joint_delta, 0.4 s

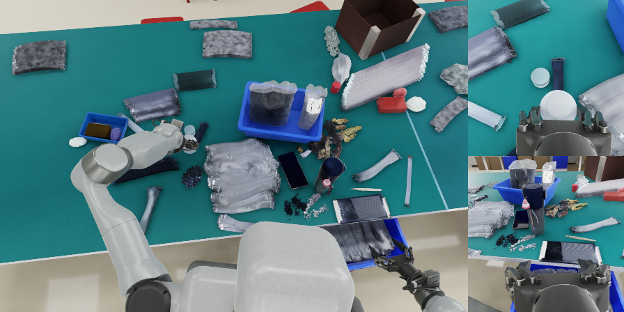R joints 83 -74 -85 115 4 -29 -79, 287 -460 181, 75 29 -59, 36 -93 -1, 89. L joints 141 56 -65 -70 -126 21 -7, 659 278 88, 47 -11 -88, -22 -98 0, 64. Camera -41 44 1384, 45 3 -89, 10 -100 2

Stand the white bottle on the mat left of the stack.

L434428540347564469484488
